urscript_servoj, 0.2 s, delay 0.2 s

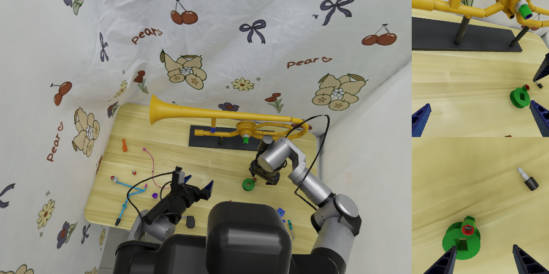R joints -54 -40 45 -86 -58 91 -15, 389 -167 81, 4 -1 -100, -47 -88 -1, 58. L joints 19 19 -16 -137 26 44 77, 343 85 171, 76 -47 -45, -28 -86 44, 103. Camera 20 56 1292, 41 2 -91, 7 -100 1
servoj([-0.9428, -0.6920, 0.7877, -1.5032, -1.0207, 1.5885, -0.2625]) # right
rq_move(112) # right
servoj([0.3285, 0.3398, -0.2820, -2.3885, 0.4541, 0.7658, 1.3467]) # left
rq_move(0) # left

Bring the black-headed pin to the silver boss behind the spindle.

servoj([-0.9658, -0.7611, 0.8390, -1.5113, -1.0724, 1.5337, -0.4263]) # right
rq_move(143) # right
servoj([0.1575, 0.3453, -0.3209, -2.2956, 0.5101, 0.7518, 1.2469]) # left
